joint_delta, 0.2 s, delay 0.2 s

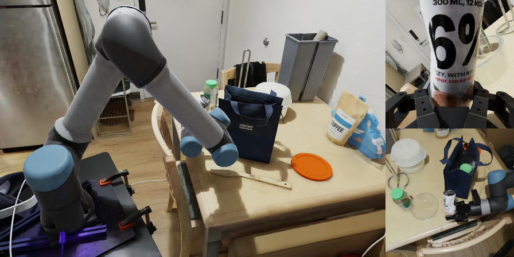R joints -203 -55 107 -5 13 -192, 561 168 96, 52 83 -18, 64 -52 -56, 54. Camera 55 -607 675, 46 68 -57, 84 -55 2

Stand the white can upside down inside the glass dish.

R519455512463517774501
